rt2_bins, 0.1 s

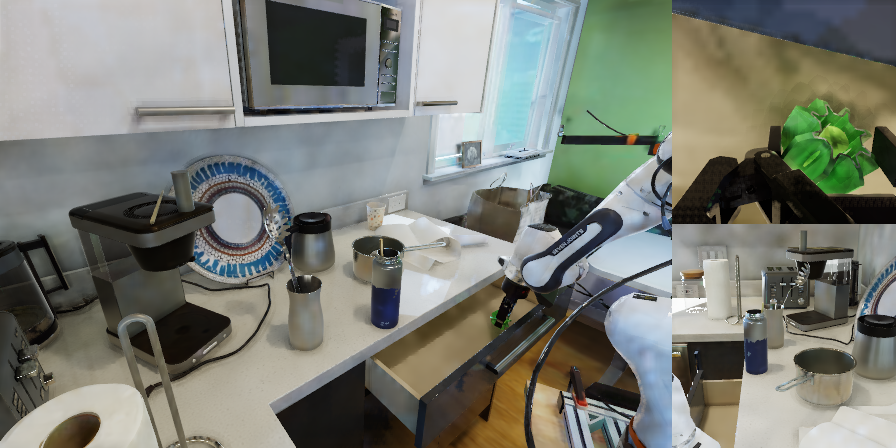R 223 -474 -122, 14 -5 -99, 26 96 -1, 64. Camera 324 543 550, 41 -84 -36, -90 -43 -1

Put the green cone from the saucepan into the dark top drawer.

0 128 128 126 128 128 128 184
